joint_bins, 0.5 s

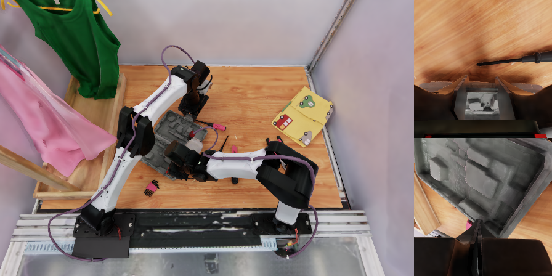R joints 63 103 56 -4 7 81, 184 95 41, 39 50 -78, -22 -77 -60, 0. L joints -34 151 145 -72 -1 -3, 430 18 38, 18 -10 -98, -50 -87 -1, 39. Camera -101 -30 844, 47 -2 -88, -1 -100 2

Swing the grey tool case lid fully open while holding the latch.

128 135 126 136 128 129 0 128 127 127 128 128 128 81
